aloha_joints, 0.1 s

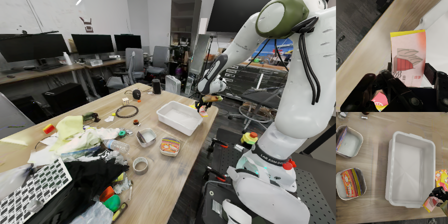R joints -27 20 -12 -137 5 157 8, 380 -318 116, -1 0 -100, 79 62 -1, 58. Camera 276 507 657, 37 -72 -59, -87 -48 3
[-0.473, 0.347, -0.205, -2.394, 0.094, 2.733, 0.141, 0.70]

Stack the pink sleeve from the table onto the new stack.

[-0.461, 0.334, -0.218, -2.415, 0.111, 2.745, 0.140, 0.55]
